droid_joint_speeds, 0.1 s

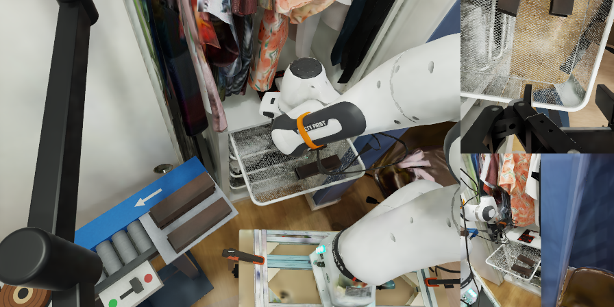R joints 37 -12 -11 -163 -9 152 -83, 162 -317 125, -2 1 -100, -46 89 2, 68. Camera 322 146 968, 1 -45 -89, -100 -2 0

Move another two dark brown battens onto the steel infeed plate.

[-0.13, 0.38, -0.18, -0.01, -0.02, 0.39, -0.21, 0.24]
